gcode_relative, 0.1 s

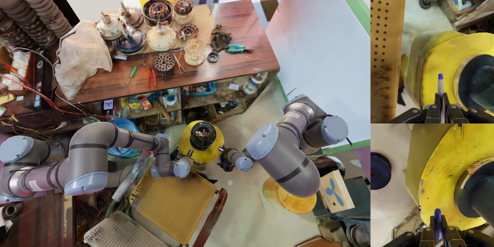R 21 -288 -225, 43 13 -89, 39 87 31, 12. L -24 -56 -205, 31 -15 -94, 82 -45 34, 7. Camera -178 -29 962, 31 -1 -95, -6 -100 0

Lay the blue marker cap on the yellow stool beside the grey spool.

T1 G91 G1 X0.0 Y0.0 Z0.0 A0.0 B0.0 C0.0 S0.2
T2 G91 G1 X0.1 Y0.0 Z0.5 A0.0 B0.0 C0.0 S0.3
